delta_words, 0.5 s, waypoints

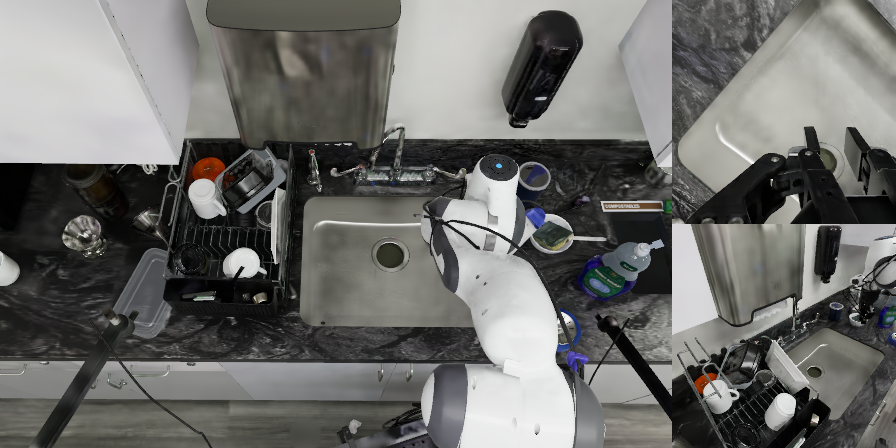R 323 1135 513, 9 100 -2, -73 6 -68, 27. Camera 1330, 0 89 45, 100 0 0

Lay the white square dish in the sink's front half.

R left 214 up 55 near 7 tipaway 9 cw 19 tipleft 20 open 5
